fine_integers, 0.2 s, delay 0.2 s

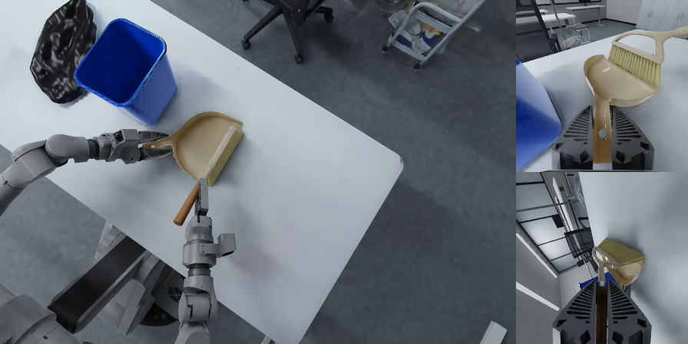R 386 -137 163, 74 58 -34, -49 12 -86, 23. L 438 78 27, 57 -40 -71, -60 -80 -3, 46. Camera 364 -351 1104, 15 10 -98, 56 -83 0
38606,-13706,16306,-15254,11775,-3326,2259,43795,7756,2690,25795,-8761,10724,4569

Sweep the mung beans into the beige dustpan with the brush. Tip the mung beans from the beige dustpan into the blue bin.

39938,-14540,16274,-14670,11861,-2948,0,43814,7781,2704,25803,-8760,10714,4265
